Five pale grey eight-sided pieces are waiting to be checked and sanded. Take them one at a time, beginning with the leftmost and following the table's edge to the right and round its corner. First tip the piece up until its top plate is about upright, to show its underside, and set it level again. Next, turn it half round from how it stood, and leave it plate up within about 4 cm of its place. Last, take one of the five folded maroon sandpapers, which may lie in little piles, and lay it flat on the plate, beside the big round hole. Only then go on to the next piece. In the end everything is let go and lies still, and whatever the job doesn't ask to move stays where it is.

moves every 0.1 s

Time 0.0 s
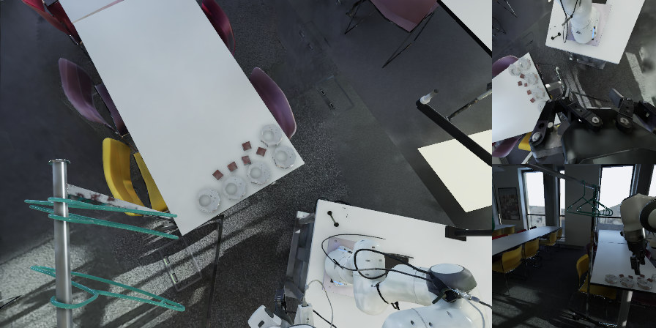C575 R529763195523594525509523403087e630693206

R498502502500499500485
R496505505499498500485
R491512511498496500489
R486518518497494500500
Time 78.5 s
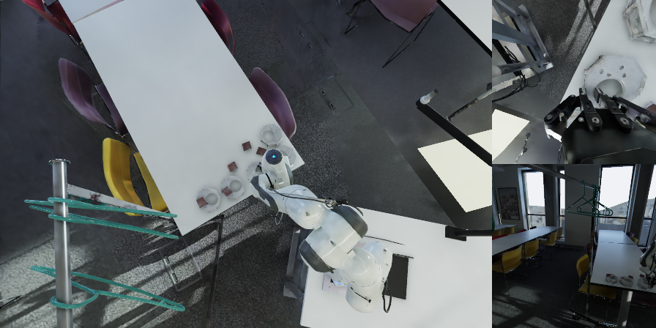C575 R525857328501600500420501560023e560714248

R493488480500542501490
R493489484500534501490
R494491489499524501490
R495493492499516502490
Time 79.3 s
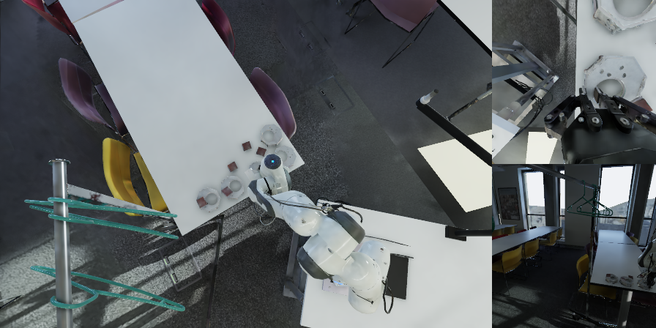C575 R524857324500600500448500585023e558714244

R498500497
R498500496
R498501496499501500523
R498501496499501500523
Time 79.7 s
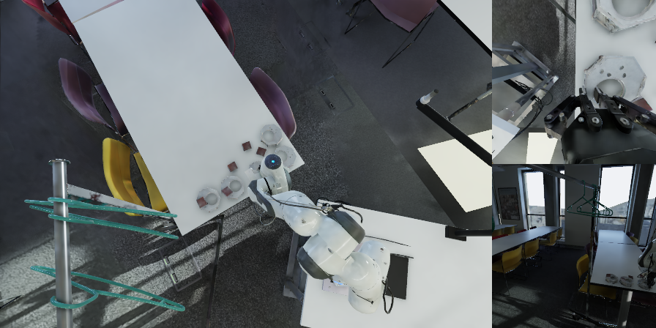C575 R524857324500600500448500585027e558714244

R498501496499501500523
R497499497499501500515
R495497498500501500506
R495496499
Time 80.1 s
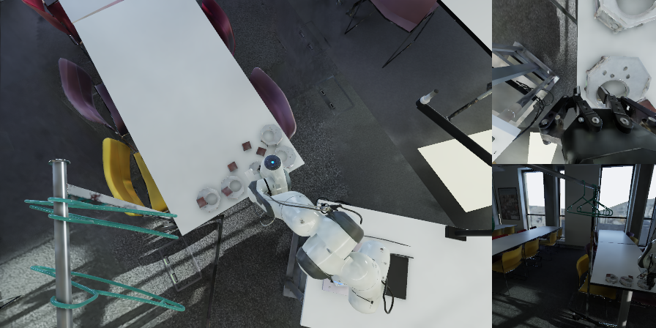C575 R524859323500600500449501586046e558715244

R497496500
R498496502
R500496503
R500496502
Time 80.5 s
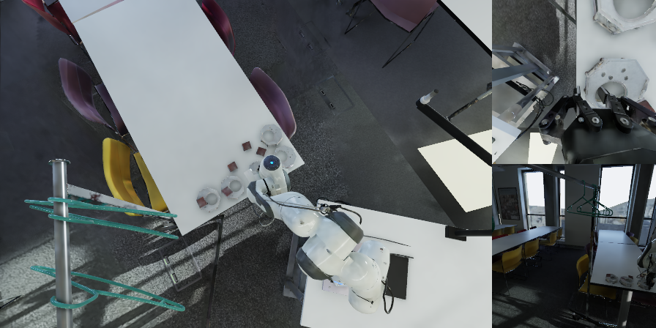C575 R523858323500600500449500586046e557715244

R501497501
R500498499
R500498498
R500499498
R501499498
R501500498
R502500498
R502500498
R502500498
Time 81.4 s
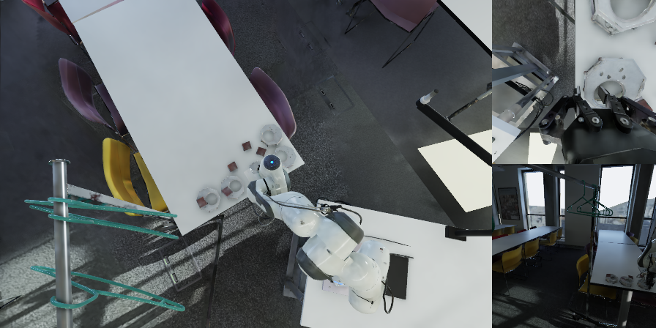C575 R523858324500600500449500586046e558714244

hold
hold
hold
hold
R500493500
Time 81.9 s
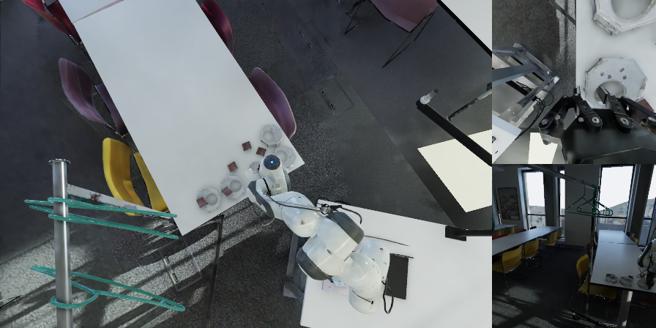C575 R523858323500600500449500586046e558714244

R501487500
R499477500500499500500
R498470500
R489473502500489501500
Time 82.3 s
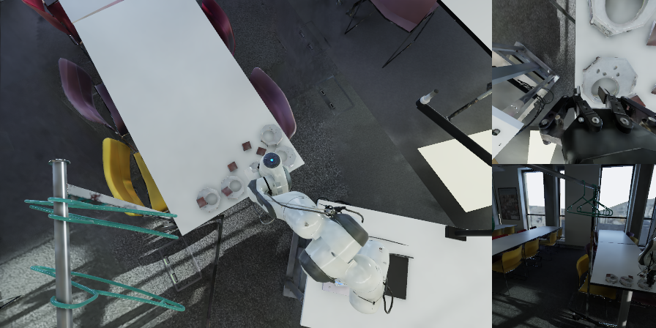C575 R522852324501600500447501585046e560712242

R480479505500480501500
R464488512500463501500
R450496519499450500500
R438502526499440500528
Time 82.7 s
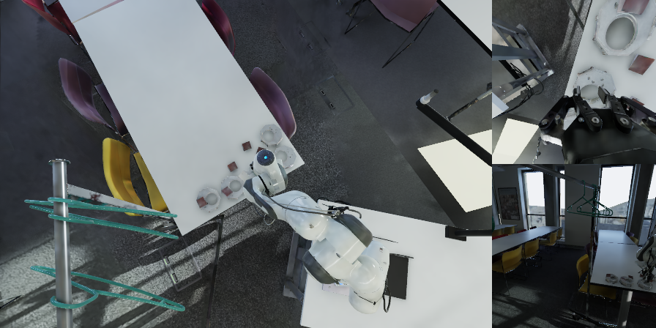C575 R513845325500600500421500561048e561711243

R433508532500435500528
R433512536500434500525
R433516537500434499515
R438517534499439499506
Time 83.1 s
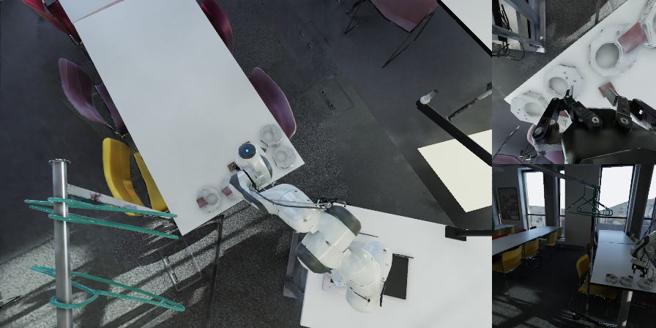C575 R495843332501600501400501499075e557718249

R442518532499445500500
R451521527499456500500
R459523524499464500500
R470524518499475501500
